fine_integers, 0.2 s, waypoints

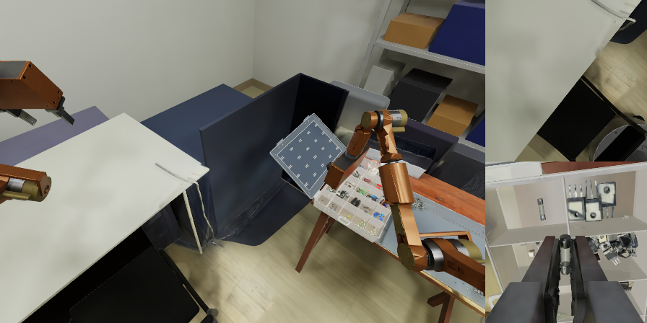R 671 -324 88, 2 1 -100, 69 -72 1, 4. L 606 457 408, 34 -2 -94, -1 -100 2, 84. Base. Camera 163 -3 728, 70 1 -72, 1 -100 0
67095,-32432,8839,29129,11731,362,380,60591,45678,40779,30758,-130,5334,8386,0,0,0

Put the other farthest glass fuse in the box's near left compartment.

65281,-29078,8435,28525,13112,26,197,60577,45710,40794,30743,-122,5339,8386,-1,0,0
